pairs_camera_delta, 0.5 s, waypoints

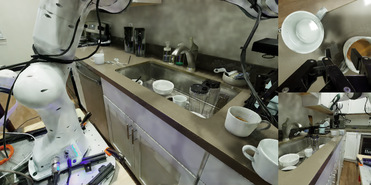R 343 58 353, -13 89 44, -30 -46 84, 40. Camera 349, 0 -87 -50

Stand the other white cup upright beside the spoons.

position x=-31 y=+7 z=-17 rotation rx=-2.1 ry=+0.9 rz=-8.1 grip=+5
